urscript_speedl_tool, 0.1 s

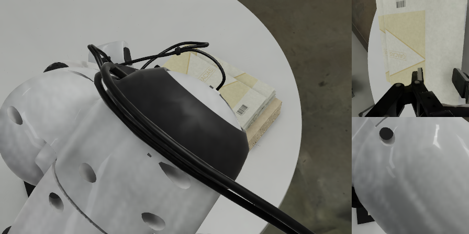R -21 898 614, 42 79 45, -51 62 -60, 45. Camera 1032, 0 84 55, 100 0 0

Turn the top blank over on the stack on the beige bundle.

speedl(in_tool([0.188, 0.112, -0.029, 0.75, 0.01, -0.02]), a=5)
rq_move(147)
